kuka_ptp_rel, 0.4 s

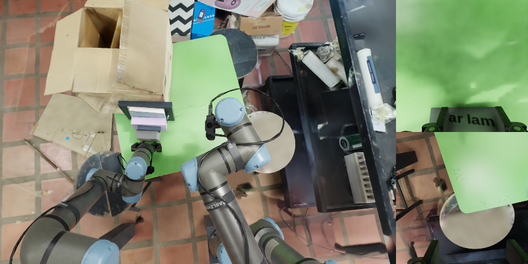R joints -70 -82 -95 -101 76 -62, 442 -356 378, -3 -25 -97, 99 -13 1, 75. L joints -109 -115 -128 1 95 169, 500 12 59, 45 -6 -89, 12 99 -1, 54. Camera 286 -150 1270, 20 -7 -98, -10 -99 5

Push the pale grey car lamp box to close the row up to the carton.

R: GRIP(75.8)
L: PTP_REL {A1 0.10, A2 -0.29, A3 0.53, A4 -0.22, A5 -0.05, A6 0.09}
L: GRIP(54.4)
